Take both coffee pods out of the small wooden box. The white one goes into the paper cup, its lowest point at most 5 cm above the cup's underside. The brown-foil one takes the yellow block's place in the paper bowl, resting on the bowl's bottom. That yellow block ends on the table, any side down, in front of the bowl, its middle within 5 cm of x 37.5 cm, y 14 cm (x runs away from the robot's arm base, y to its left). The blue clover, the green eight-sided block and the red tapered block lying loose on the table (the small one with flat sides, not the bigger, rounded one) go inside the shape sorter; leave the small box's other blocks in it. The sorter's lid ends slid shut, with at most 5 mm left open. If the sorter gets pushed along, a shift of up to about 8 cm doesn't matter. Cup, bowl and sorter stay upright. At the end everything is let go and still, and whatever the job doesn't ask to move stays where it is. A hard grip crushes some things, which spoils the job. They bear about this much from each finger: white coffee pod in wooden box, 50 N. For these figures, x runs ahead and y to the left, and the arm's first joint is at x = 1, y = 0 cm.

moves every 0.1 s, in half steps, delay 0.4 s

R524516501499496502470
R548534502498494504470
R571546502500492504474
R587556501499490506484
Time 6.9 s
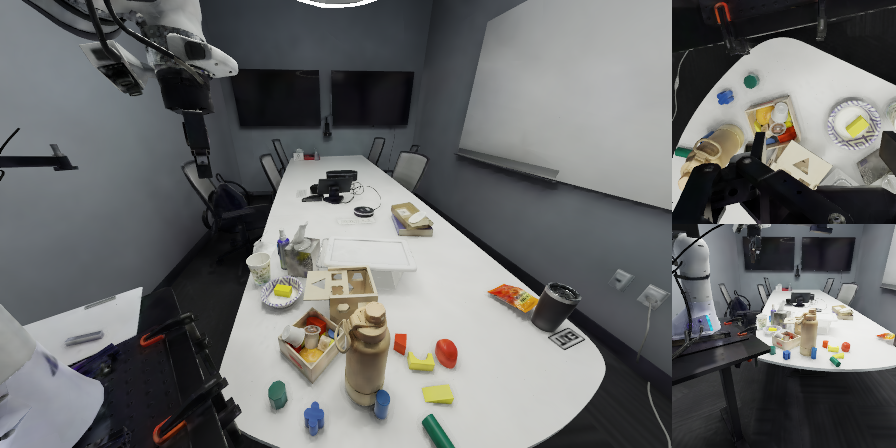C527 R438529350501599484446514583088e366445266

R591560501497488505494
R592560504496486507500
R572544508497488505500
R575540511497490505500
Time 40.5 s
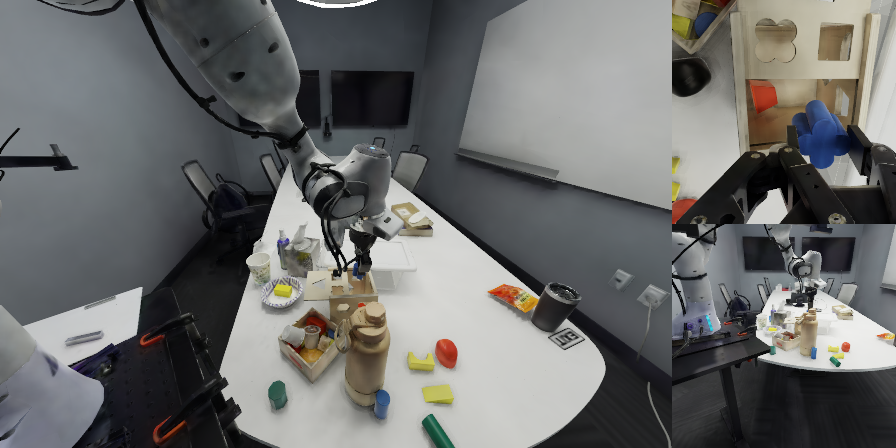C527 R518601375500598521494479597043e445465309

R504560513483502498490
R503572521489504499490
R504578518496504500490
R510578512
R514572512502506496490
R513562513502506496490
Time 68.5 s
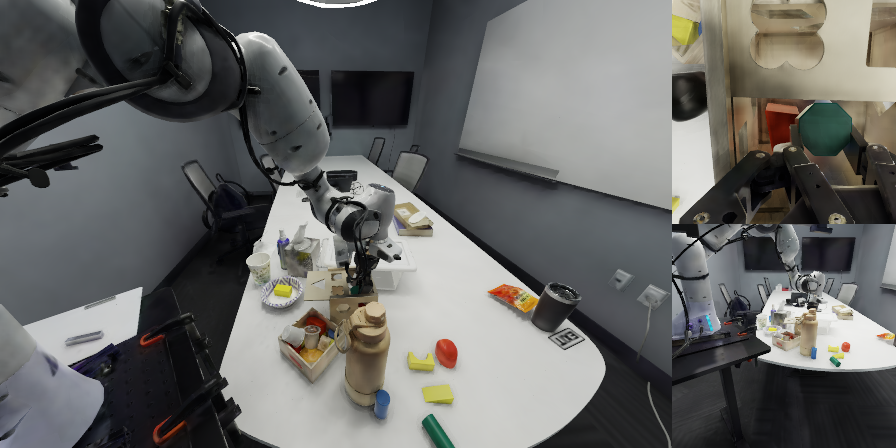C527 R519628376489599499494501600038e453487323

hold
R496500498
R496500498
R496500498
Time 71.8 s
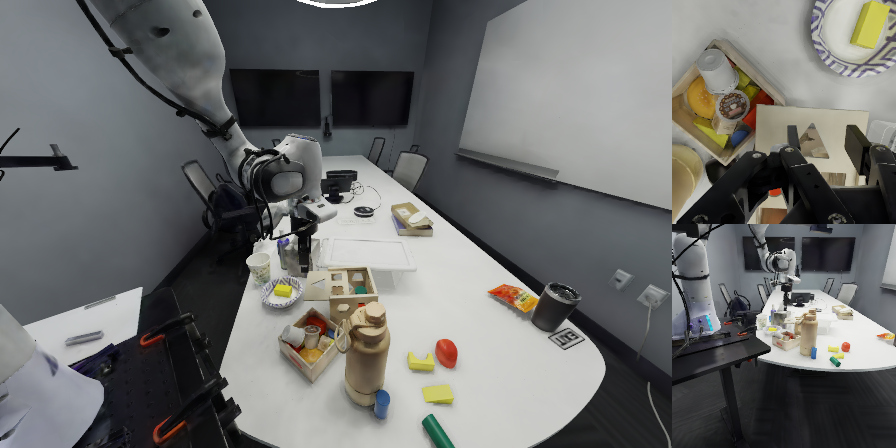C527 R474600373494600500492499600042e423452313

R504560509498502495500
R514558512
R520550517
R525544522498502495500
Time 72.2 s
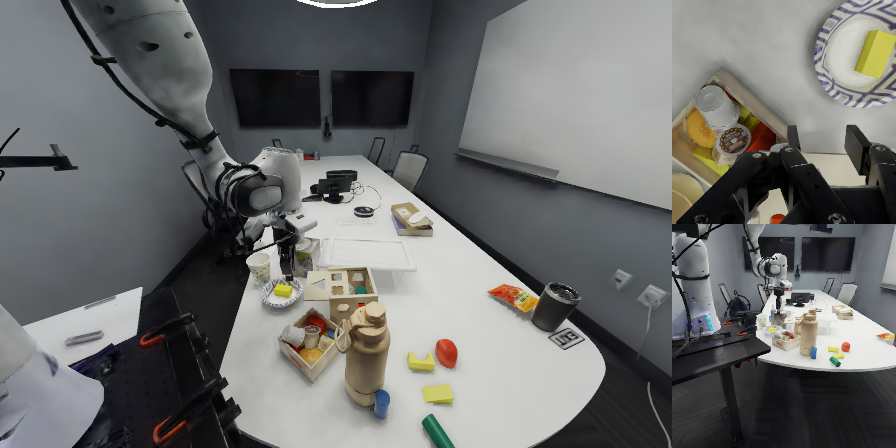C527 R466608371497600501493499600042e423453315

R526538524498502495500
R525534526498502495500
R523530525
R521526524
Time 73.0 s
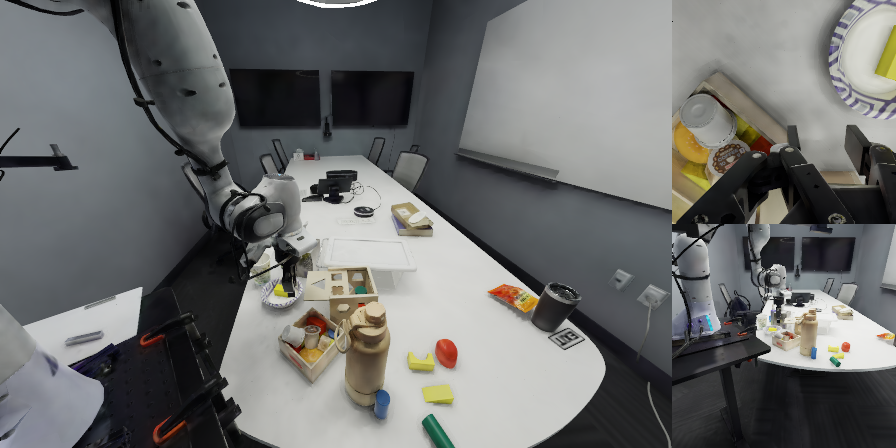C527 R467620370498600501492499600042e429460322

R518512522
R516508522
R516504522
R516502522
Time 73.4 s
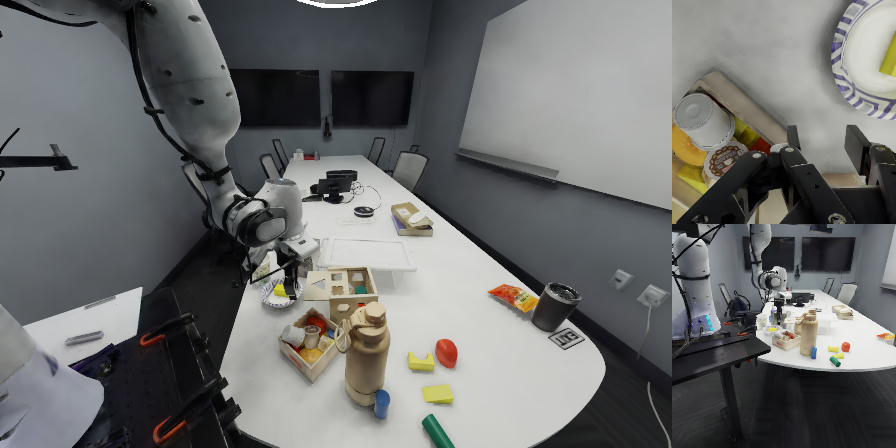C527 R468622370498600500493499600042e431462323

R516502522
R512504517
R506504510
R503504504
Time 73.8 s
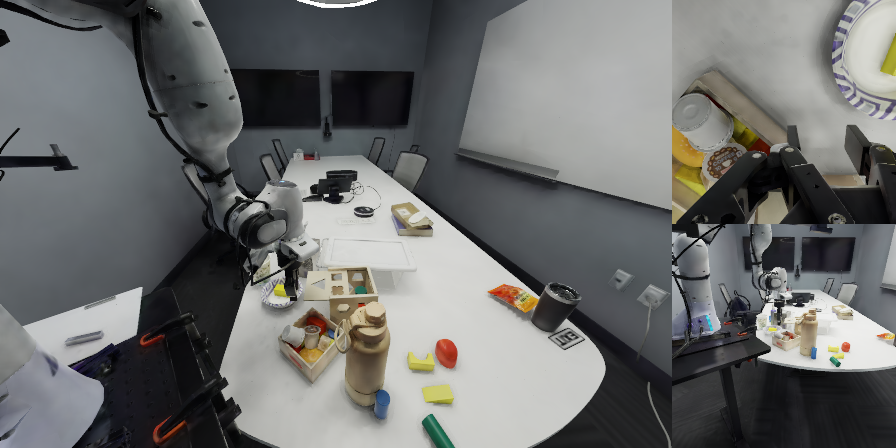C527 R468623371498600501493499600042e431463324

hold
hold
R498498495
R497496496
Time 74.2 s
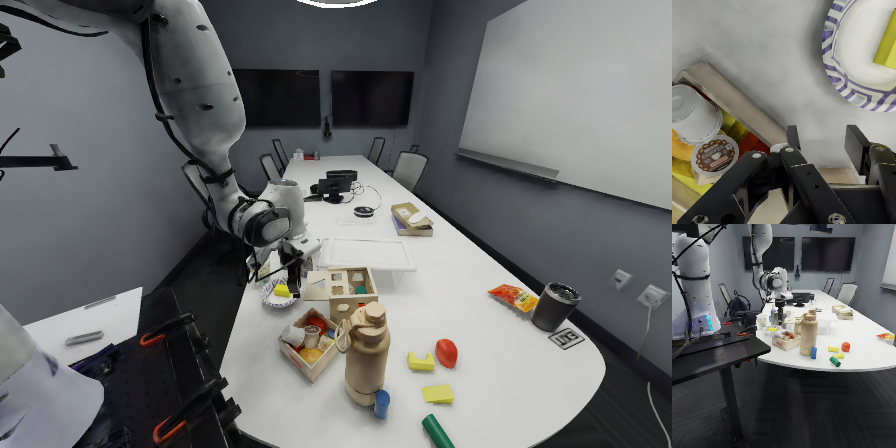C527 R470624373500600501493499600042e432464325

R497496496
R498496499
R498496499
R498496499
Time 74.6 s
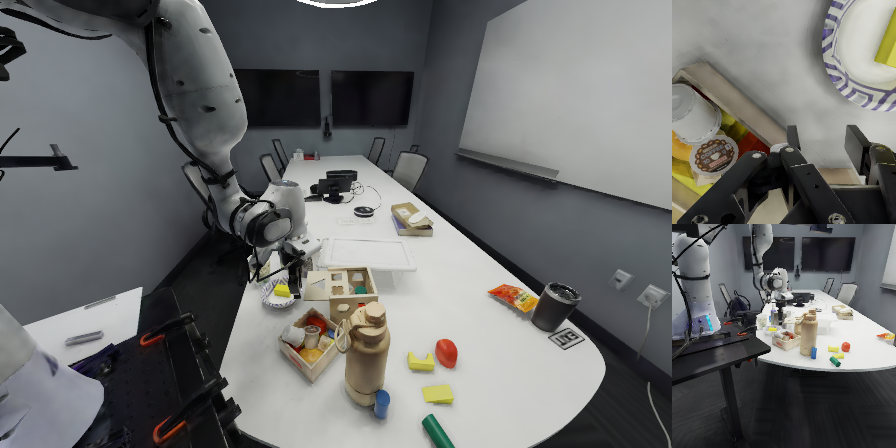C527 R470624373500600500493500600042e432464326

R498496499
R520496501
R544496502
R563496503
R575498502
R575504502
R567510505
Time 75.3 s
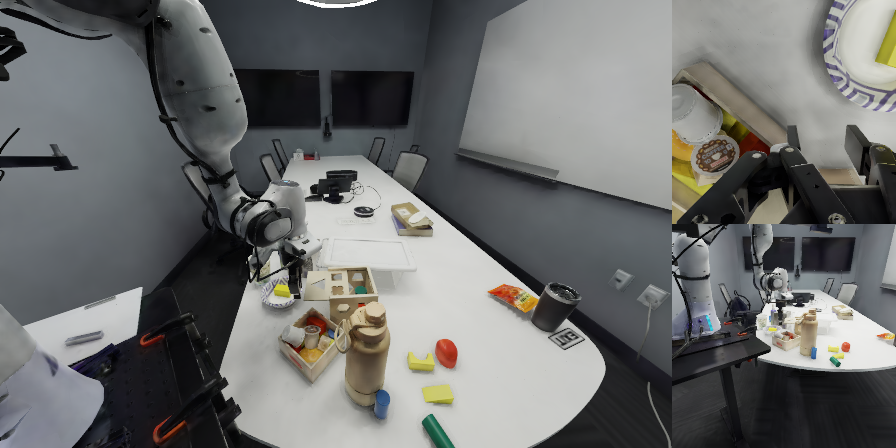C527 R471623373500600499494501600042e432464325

R557516507
R538518506
R530518506
R526516506
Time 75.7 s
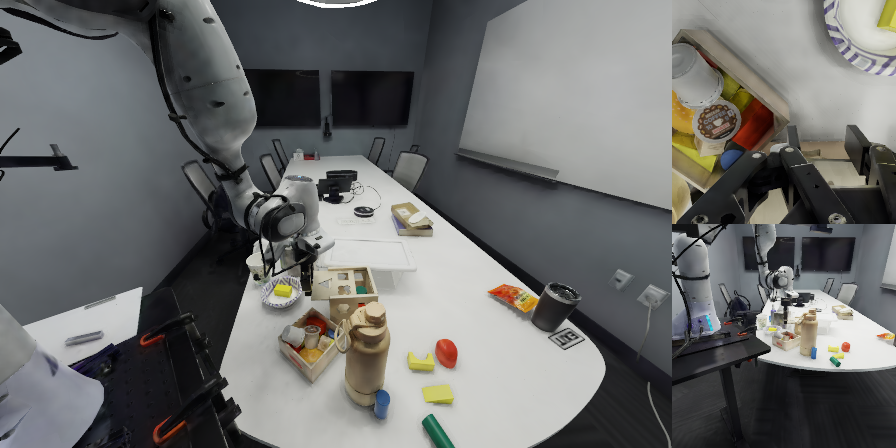C527 R482621373500600499495501600042e434465324

R526514506
R528512507
R529512506
R527512505
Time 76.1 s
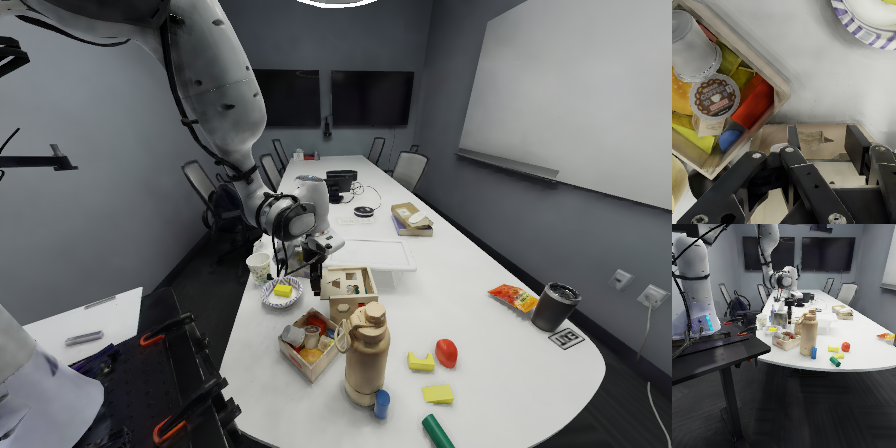C527 R486622373500600499495501600042e437466324

R524514505
R518514505
R511514505
R507514504
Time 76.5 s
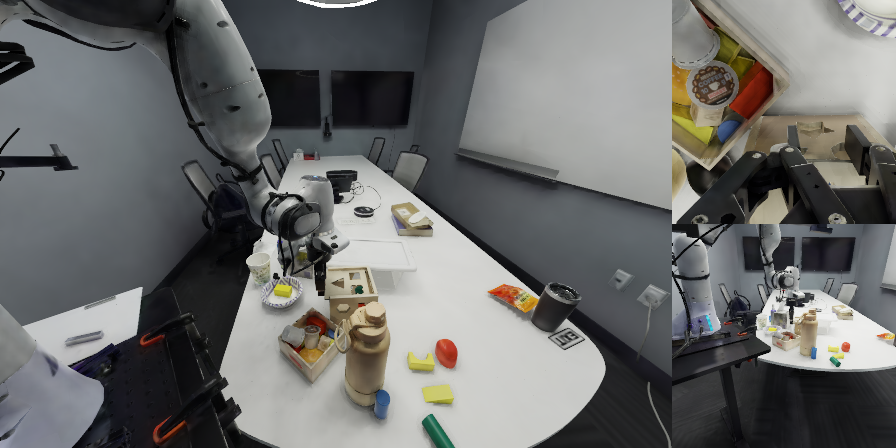C527 R490622374500600499495501600042e438467324

R506512505
R506512505
R506512505
R505512503
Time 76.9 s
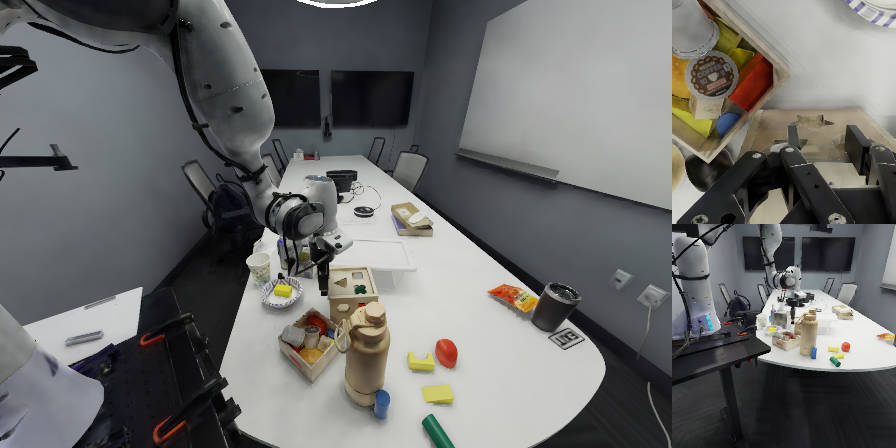C527 R491622374500600499495502600042e438468324

R505508503
R504506502
R503502504
R500498504
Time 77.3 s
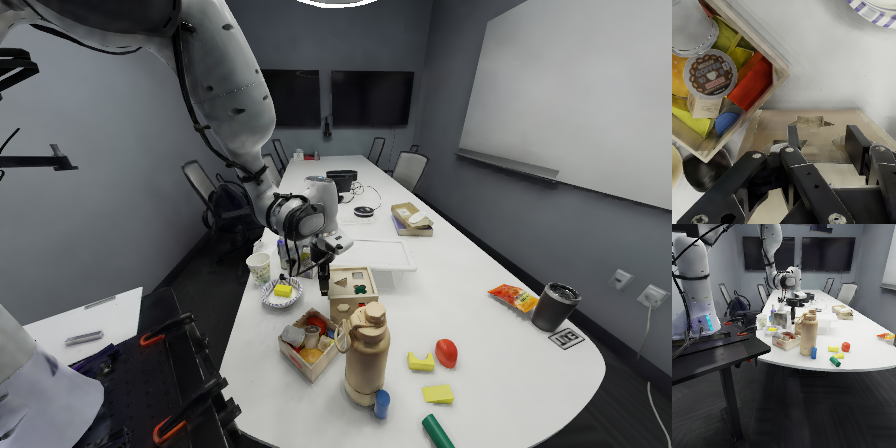C527 R491623374500600499493501600042e439469324

R500498504
R499498502
hold
hold
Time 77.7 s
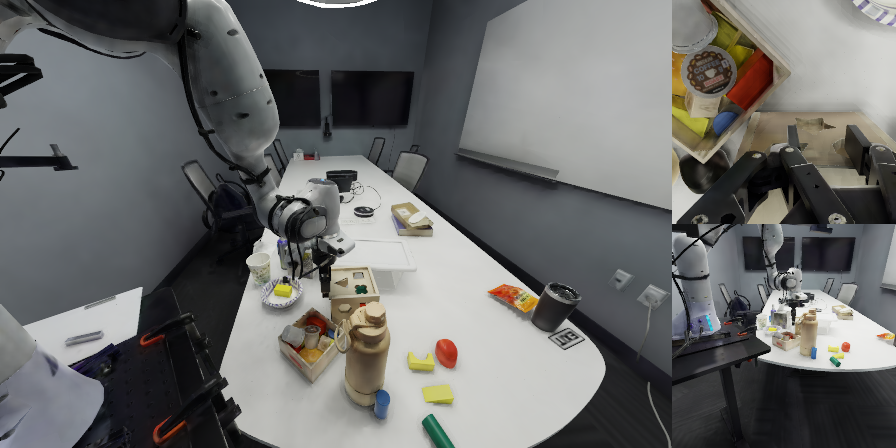C527 R492624374499600499493501600042e440470323

R475482487501498498500
R453466474501494498500
R438462446501492498500
R428458421501492498500
R429458410501492498500
R432464400500492500500
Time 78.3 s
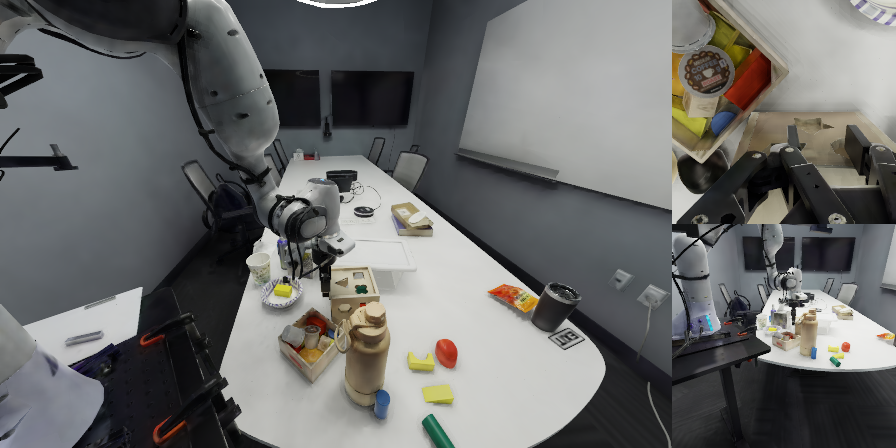C527 R491623374499600500492500600042e439468323

R431468398498492499500
R432472403498492499500
R432488405499490497500
R434500408499488497500
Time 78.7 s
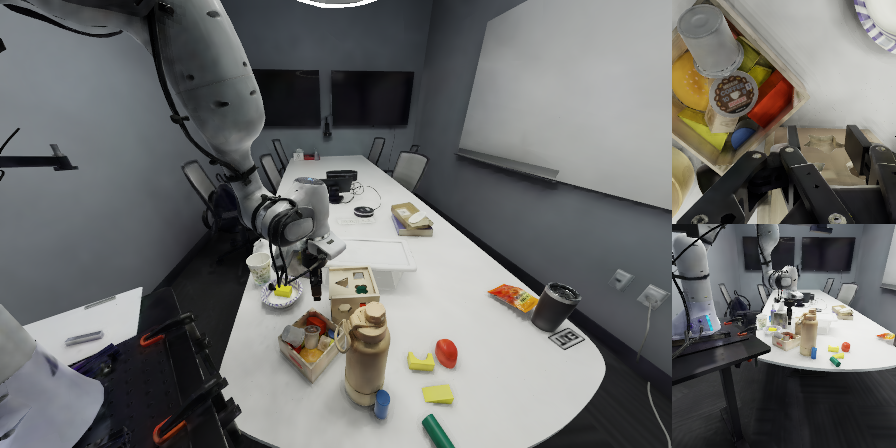C527 R484621365500600501489499599042e436463319

R444504420499488497500
R453518434498488499524
R465522449500490500524
R471528461501490498521
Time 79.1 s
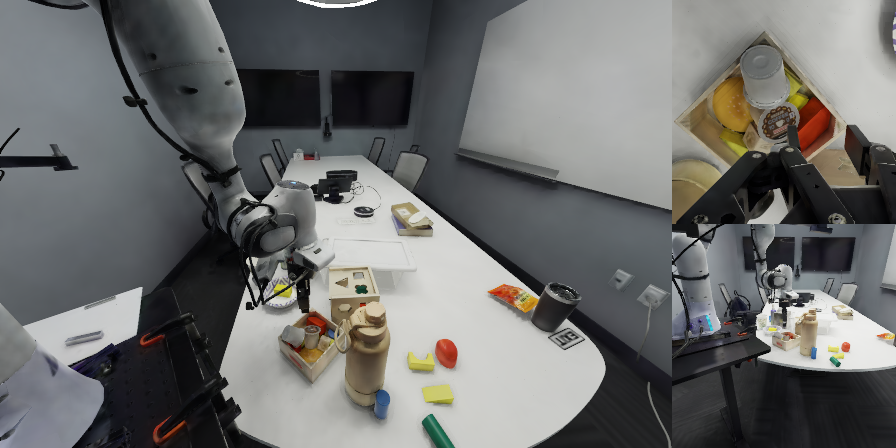C527 R477620354499600501485499599042e434459315

R479524471501492498511
R482526478498494499500
R486526484
R488524487
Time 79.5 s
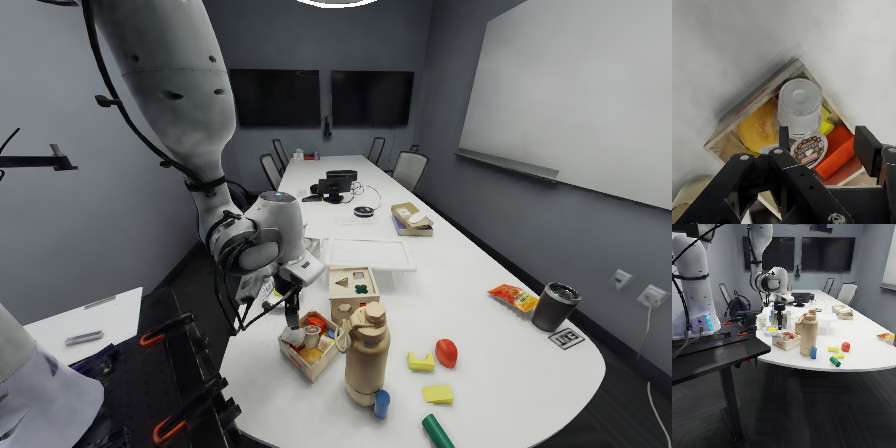C527 R472624346500600501481499598064e435460314

R489522490498494499500
R493522492499494497500
R495522493499494497500
R496524496498494499500
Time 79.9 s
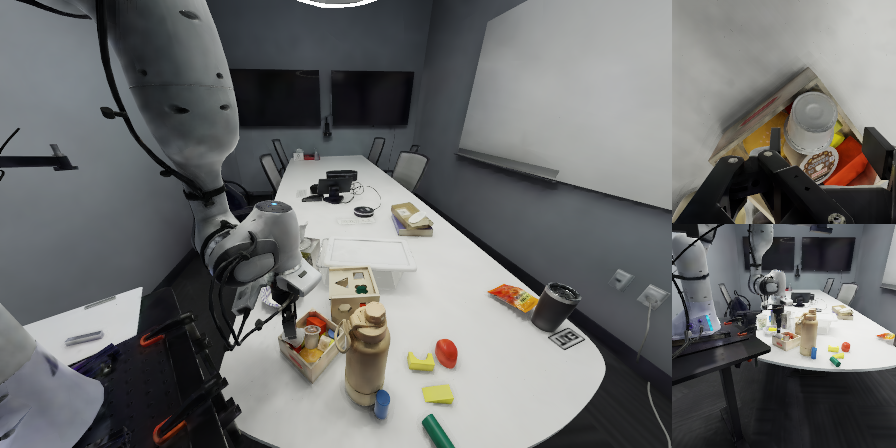C527 R471627344499600501480499598066e437462315

R496520496
R497514496
R497508496
R497504496
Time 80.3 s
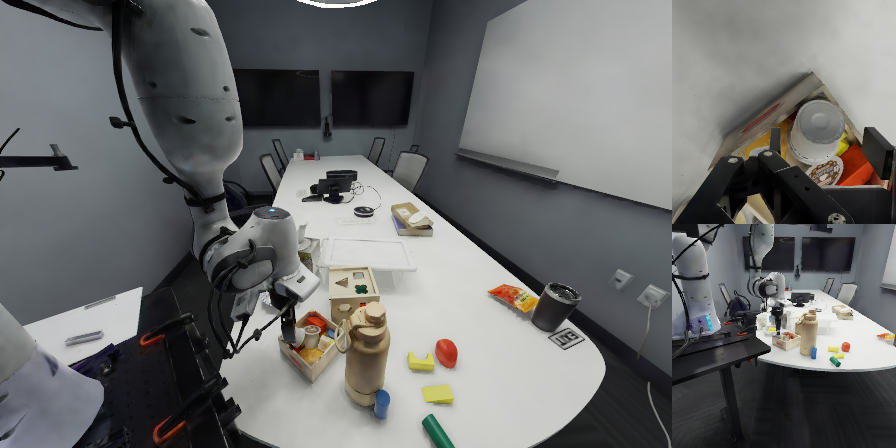C527 R470630343500600501478499598066e439464317

R497502496
R497500496
R496500498
R496500500
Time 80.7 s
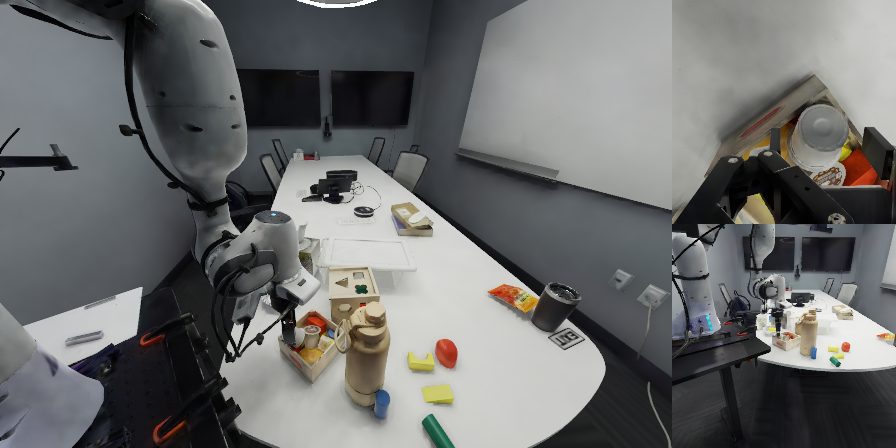C527 R470632343499600501477499597066e440465318

R496500500
R496500500
R496500498
hold
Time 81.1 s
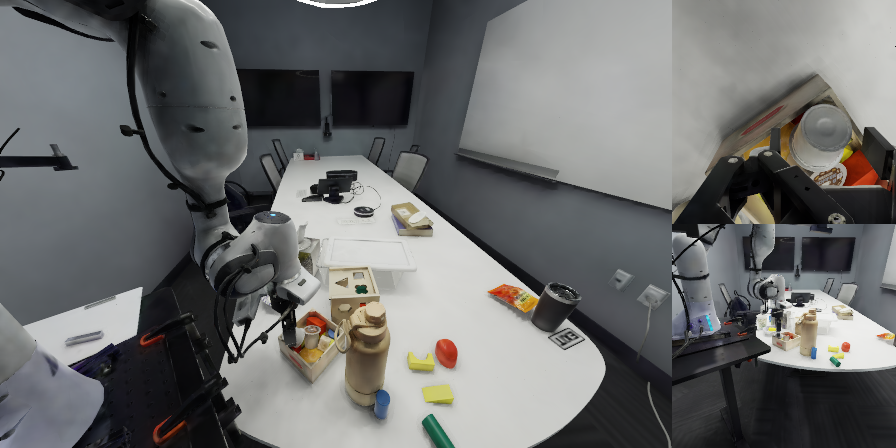C527 R470632343500600500475500597066e440466318

hold
hold
R496498498500500500460
R498498499500500500460
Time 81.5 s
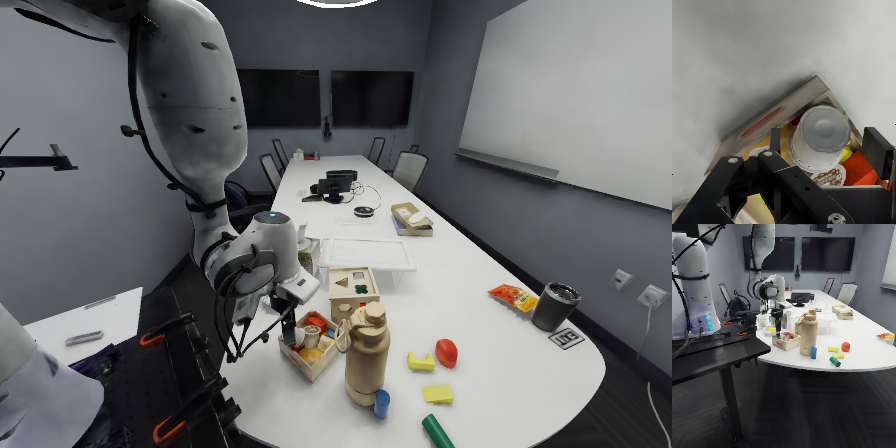C527 R470632343500600500476500597066e440466318

R498496499500500500460
R500496500500500500460
R500496500500500500460
R500496500500500500464
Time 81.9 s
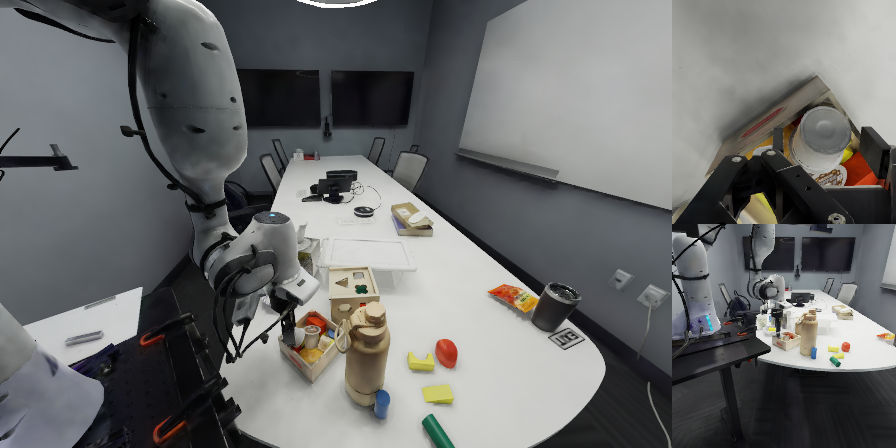C527 R470632343500600500476500597053e440466318

R500496500500500500464
R500496500500500500464
R500456500
R500418500
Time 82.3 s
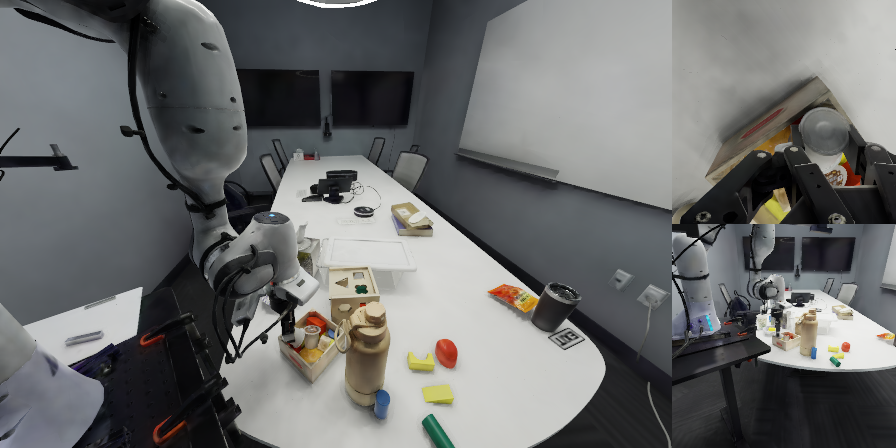C527 R469632343500600500476500597037e440466318

R484390523500502500490
R466376541499506502490
R448396559499508502490
R437424567498508504490
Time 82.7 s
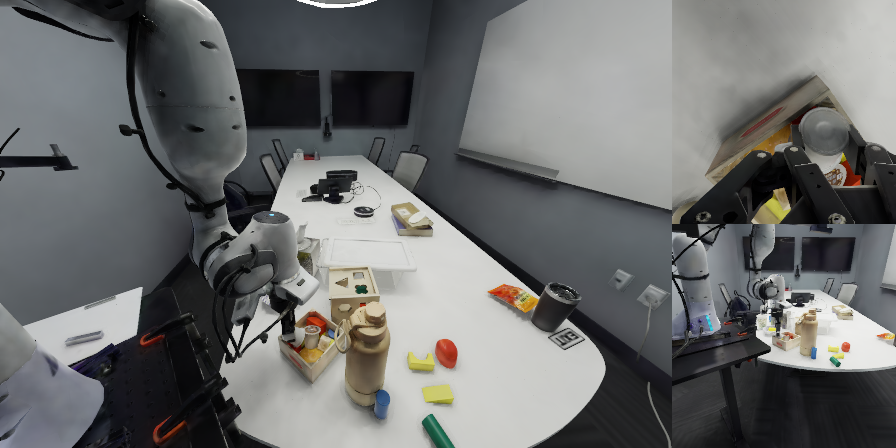C527 R470630344501600501476500597037e437463317

R433450569498506504490
R450474546496504504490
R455482549496506504490
R457484554496506504490
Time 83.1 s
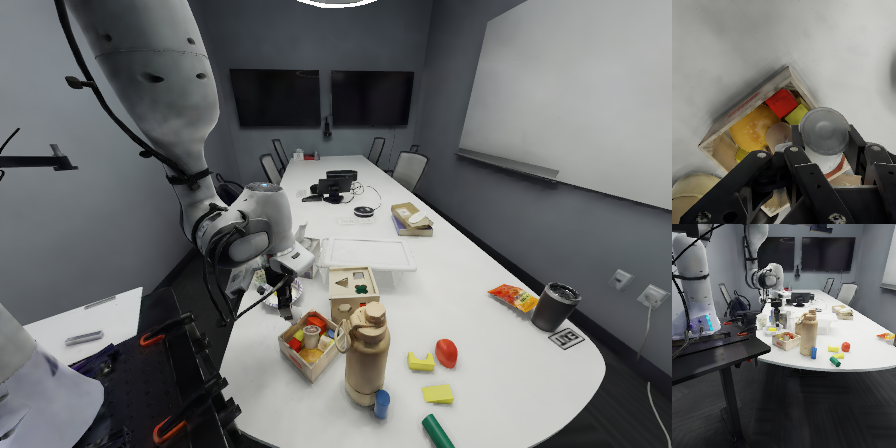C527 R466615352502600502478499598037e428454313

R454482569496508503490
R468482555498506504490
R465482561498506504490
R465480565496506504490
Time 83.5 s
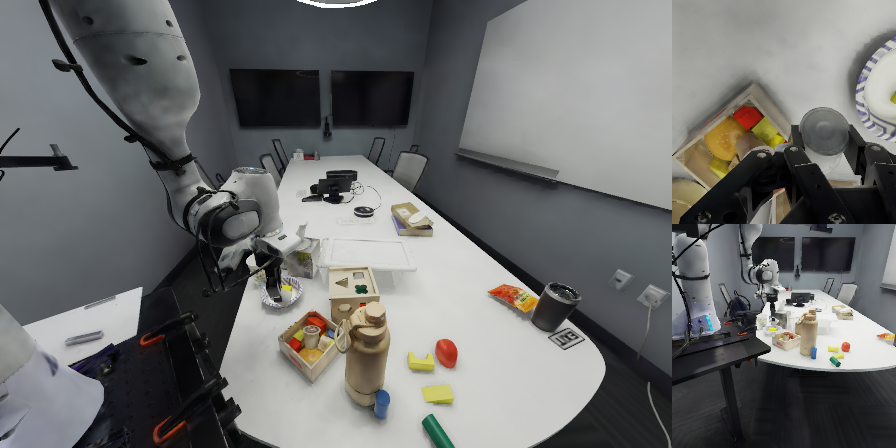C527 R458613361502600502480499598037e421452314

R457480577496506504490
R467482562496506503490
R462482566496506503490
R461482568496506504490
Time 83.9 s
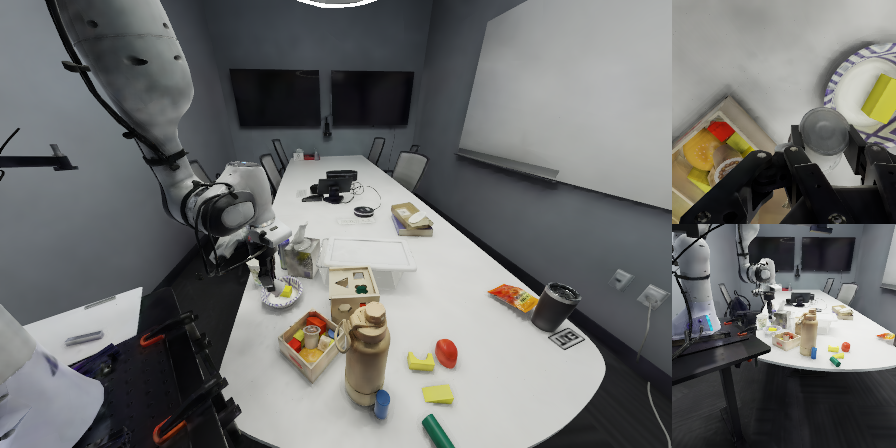C527 R452611369502600502482498598037e418451317

R457482577496508504490
R467486562496506504490
R463488564496506504490
R461488568496506504490
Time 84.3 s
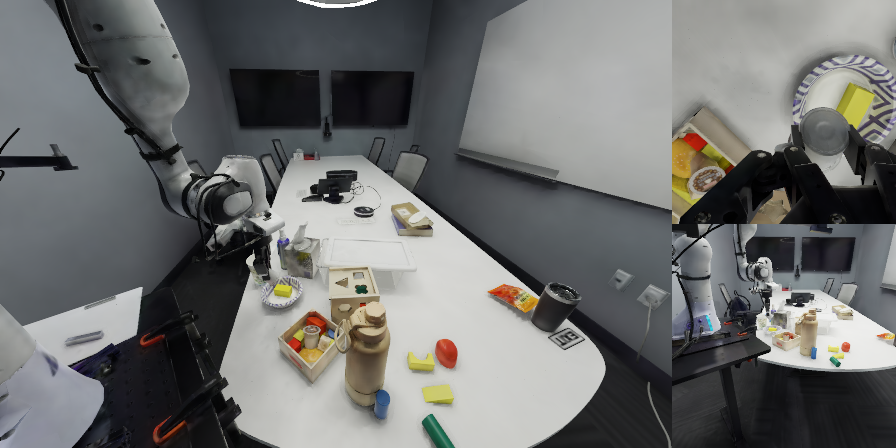C527 R446609379502600502484498599037e415451319

R455488580496508504490
R463494564496506504490
R461498568496506504490
R459502571496506504490
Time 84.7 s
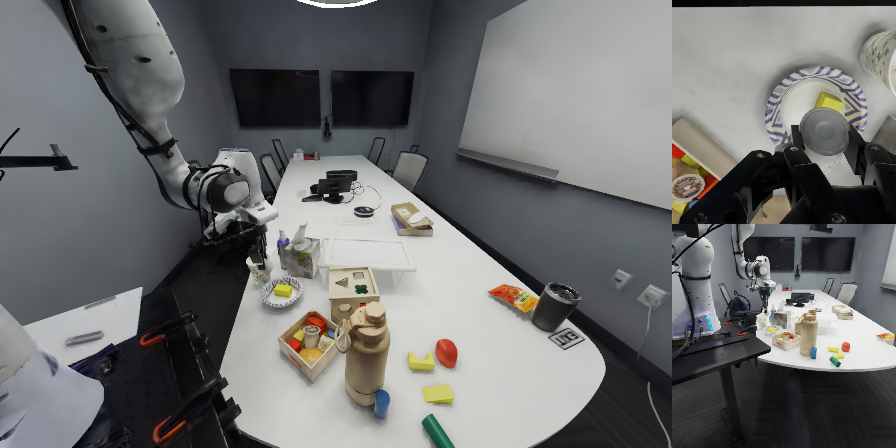C527 R440606388502600502486498599036e412451321

R457502577496506504490
R464504567495504506490
R468512560495504506490
R475518550495506506490
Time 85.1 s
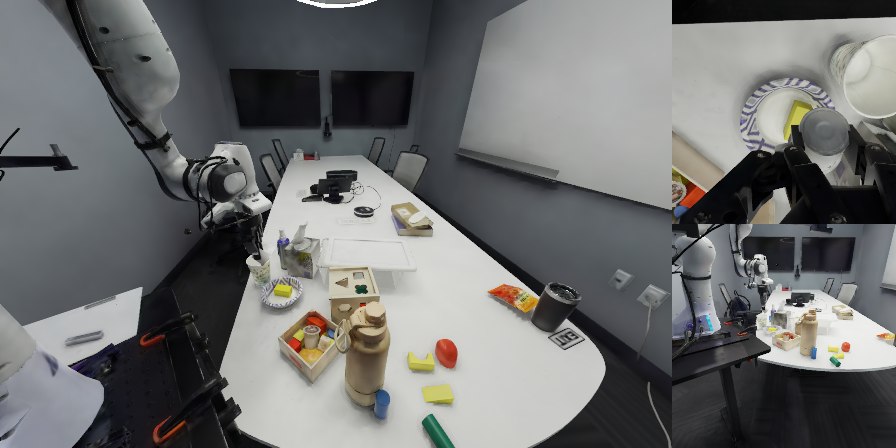C527 R435603397503600502488498599036e409452324

R477522545495506506490
R477524540496506504490
R479522537496504504490
R484520532494504504490
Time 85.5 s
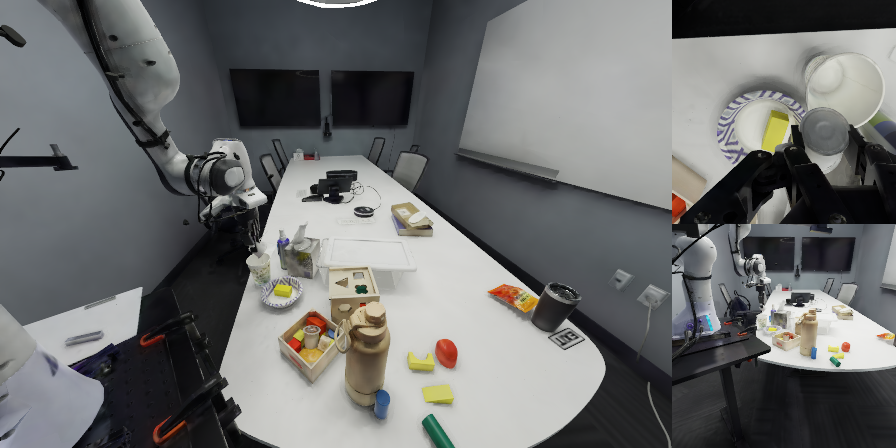C527 R430603405502600503490498599036e408453327

R487518529494504504490
R490516529494504504490
R491516527494504504490
R493514523494502504490
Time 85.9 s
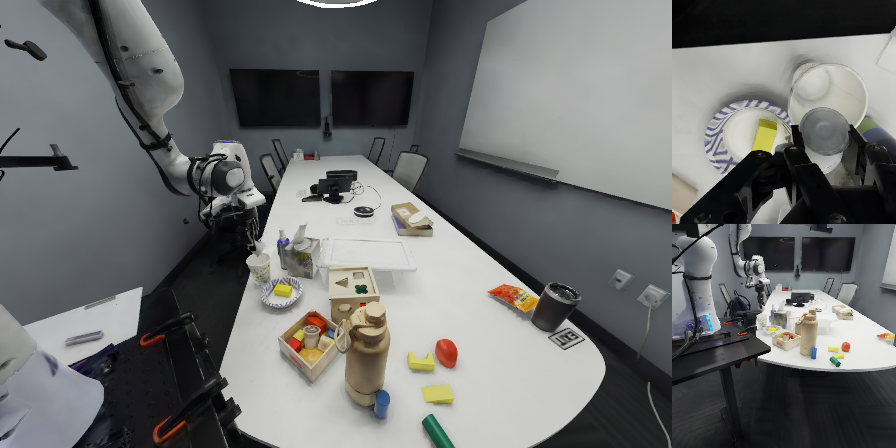C527 R427605409502600503492497600036e408455330

R494514517494502504490
R495512513494502504490
R497510510495502502490
R498510508
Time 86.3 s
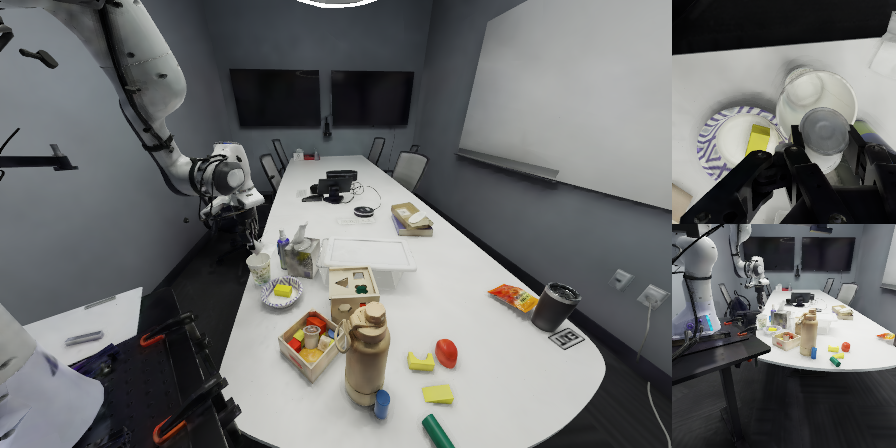C527 R425605412502600502493498600036e408457332

R498508508
R500508509
R500508509
R501506507
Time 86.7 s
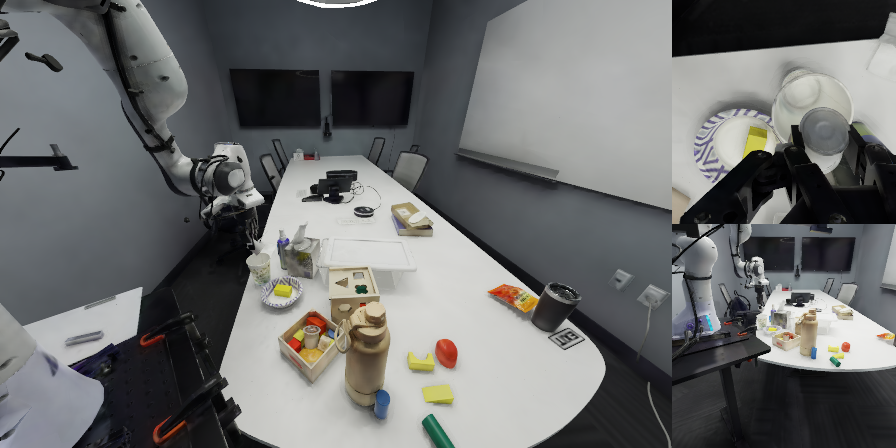C527 R425606413501600502493498600036e408457333

R500506504
hold
hold
hold
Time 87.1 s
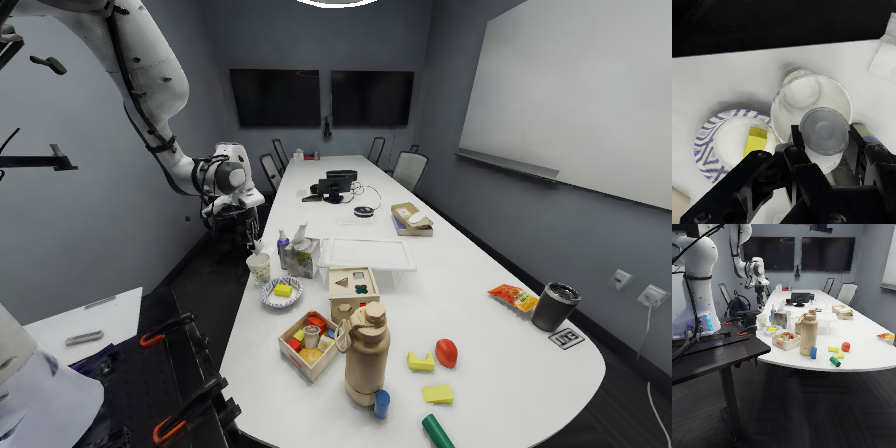C527 R425607414501600500493500600036e408458334

R499496497
R499496497
R499496497
R499496497
